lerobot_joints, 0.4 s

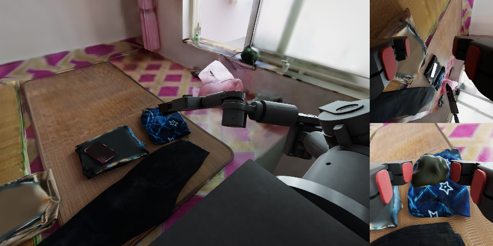R joints 137 -42 35 109 19 -65 -104, 761 -475 161, 83 -2 -56, -20 -94 -27, 59. L joints -125 -46 84 -79 -82 81 -47, 741 483 243, 64 -58 -50, 37 -34 87, 106. Torso joints 423. Base. Head -40 40. Camera 120 -37 705, 59 -49 -64, -64 -77 0
{"right_j1.pos": 137.5, "right_j2.pos": -42.4, "right_j3.pos": 35.4, "right_j4.pos": 108.8, "right_j5.pos": 19.2, "right_j6.pos": -65.1, "right_j7.pos": -103.5, "right_grip.pos": 56, "left_j1.pos": -125.1, "left_j2.pos": -45.8, "left_j3.pos": 84.0, "left_j4.pos": -79.4, "left_j5.pos": -82.4, "left_j6.pos": 80.8, "left_j7.pos": -46.6, "left_grip.pos": 100, "t1.pos": 422.8, "forward.pos": 0.0, "left.pos": 0.0, "turn_left.pos": 0.0, "pan.pos": -40.0, "tilt.pos": 40.1}

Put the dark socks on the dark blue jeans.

{"right_j1.pos": 142.4, "right_j2.pos": -52.6, "right_j3.pos": 29.9, "right_j4.pos": 98.3, "right_j5.pos": 21.3, "right_j6.pos": -56.1, "right_j7.pos": -113.2, "right_grip.pos": 45, "left_j1.pos": -125.1, "left_j2.pos": -45.8, "left_j3.pos": 84.0, "left_j4.pos": -79.4, "left_j5.pos": -82.4, "left_j6.pos": 80.8, "left_j7.pos": -46.6, "left_grip.pos": 100, "t1.pos": 422.8, "forward.pos": -0.1, "left.pos": 0.0, "turn_left.pos": 0.0, "pan.pos": -40.0, "tilt.pos": 40.1}
